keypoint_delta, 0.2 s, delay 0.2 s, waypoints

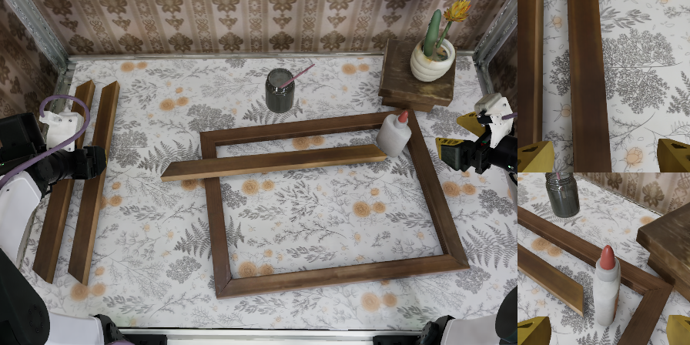R 353 661 393, -59 44 68, 75 0 66, 62. L -401 743 395, 4 80 59, 100 -2 -4, 54. Camera 855, -3 90 43, 100 3 0

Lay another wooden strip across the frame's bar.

R500499500496500497503502503 L494492499492498510483494502
